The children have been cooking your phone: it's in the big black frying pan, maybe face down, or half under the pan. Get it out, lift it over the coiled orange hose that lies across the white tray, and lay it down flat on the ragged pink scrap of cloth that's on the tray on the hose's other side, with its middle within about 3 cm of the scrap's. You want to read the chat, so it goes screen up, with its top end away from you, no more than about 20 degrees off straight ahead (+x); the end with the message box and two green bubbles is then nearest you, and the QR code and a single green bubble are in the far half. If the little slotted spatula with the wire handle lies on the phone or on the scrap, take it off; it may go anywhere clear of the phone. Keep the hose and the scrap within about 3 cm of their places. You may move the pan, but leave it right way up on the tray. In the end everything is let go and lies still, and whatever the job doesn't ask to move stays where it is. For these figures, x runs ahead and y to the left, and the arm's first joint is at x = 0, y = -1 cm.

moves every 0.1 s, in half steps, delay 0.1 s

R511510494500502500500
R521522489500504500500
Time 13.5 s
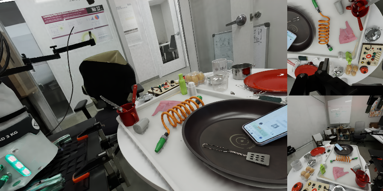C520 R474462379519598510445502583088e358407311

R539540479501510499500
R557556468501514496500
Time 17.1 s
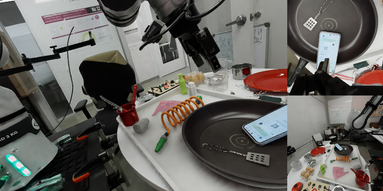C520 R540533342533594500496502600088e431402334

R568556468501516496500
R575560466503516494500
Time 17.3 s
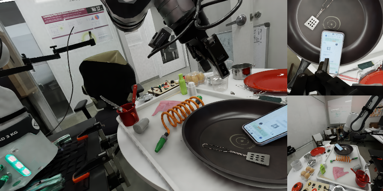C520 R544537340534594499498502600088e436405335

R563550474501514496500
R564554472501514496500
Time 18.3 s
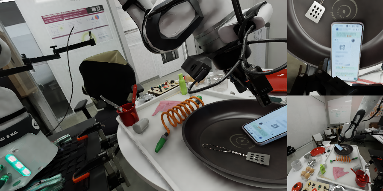C520 R560556331536593495509502600088e456421335

R534526493
R530522495
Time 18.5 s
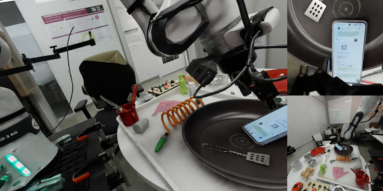C520 R562558331536593495509502600088e458423335

R525518496
R524516495
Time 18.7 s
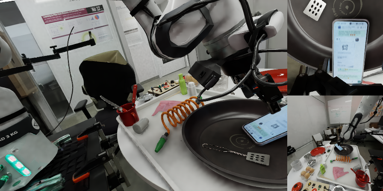C520 R563560330536593495509501600088e459425335

R523516496
R524516495
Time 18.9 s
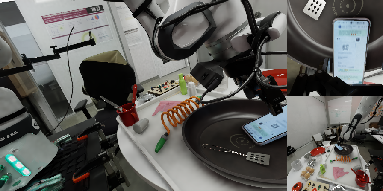C520 R565561330536593495510501600088e460426334

R520514496
R515508498
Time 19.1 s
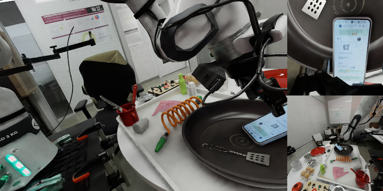C520 R565562330536593495510501600088e461427334

R513504498
R511502500
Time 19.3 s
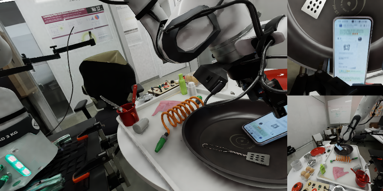C520 R566562329536593495510501600088e461427334

R508500500
R508500500
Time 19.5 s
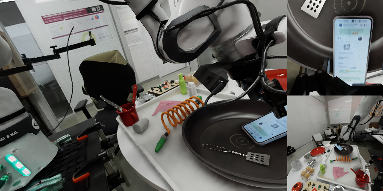C520 R566562330536593495510501599088e461427334

R507502498
R504502498
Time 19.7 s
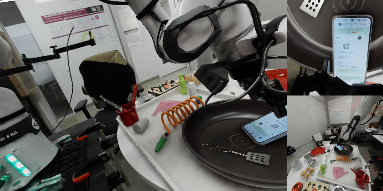C520 R567562330537593496511500599088e462428334

hold
hold
